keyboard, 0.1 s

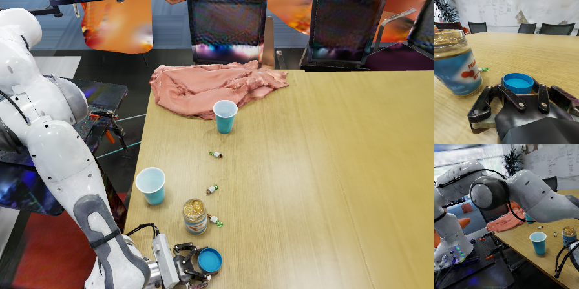R -18 919 297, 86 34 37, 39 1 -92, 71. Camera 936, 0 78 63, 100 0 0

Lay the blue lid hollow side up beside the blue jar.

> x21
